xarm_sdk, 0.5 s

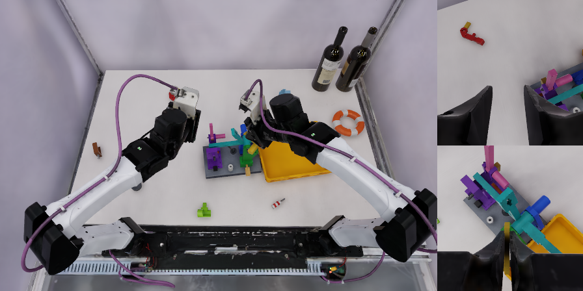R 278 -55 238, 50 65 -58, 80 -60 2, 6. L 315 125 262, 90 -21 -38, -27 -95 -12, 32. Camera -170 12 970, 49 3 -87, 1 -100 -3
right.set_servo_cartesian([277.9, -54.9, 238.0, 177.7, -54.7, 55.1])
right.set_gripper_position(57)
left.set_servo_cartesian([314.9, 124.9, 261.9, -162.0, -66.4, -32.5])
left.set_gripper_position(321)

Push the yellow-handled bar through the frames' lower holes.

right.set_servo_cartesian([279.5, -50.0, 303.8, 133.5, -85.2, 124.6])
right.set_gripper_position(0)
left.set_servo_cartesian([244.7, 25.1, 275.4, -259.3, -45.0, 57.1])
left.set_gripper_position(330)
